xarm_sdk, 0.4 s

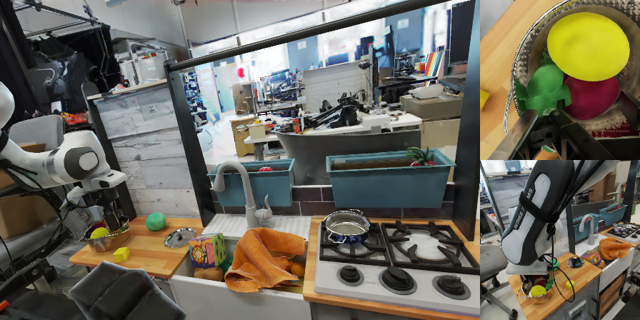R 633 330 29, 0 0 -100, 63 77 0, 60. Camera 184 -382 411, 86 41 -30, 37 -91 -19
arm.set_servo_cartesian([633.0, 329.7, 29.1, 180.0, 0.2, 140.6])
arm.set_gripper_position(577)

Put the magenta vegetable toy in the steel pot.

arm.set_servo_cartesian([630.0, 310.3, 87.1, 179.9, 1.1, 143.3])
arm.set_gripper_position(581)
